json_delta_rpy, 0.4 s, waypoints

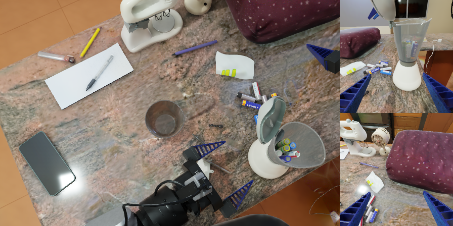R 434 -412 218, 74 31 -60, 38 -92 -2, 103. L 228 -157 116, 31 -95 -7, -95 -31 0, 103. Camera 180 7 886, 25 -7 -97, -26 -96 0

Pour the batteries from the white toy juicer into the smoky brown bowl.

{"left": {"position": {"x": -13.5, "y": -17.2, "z": -2.7}, "rotation": {"roll": -1.1, "pitch": -0.1, "yaw": -1.3}, "grip": 1.00}}
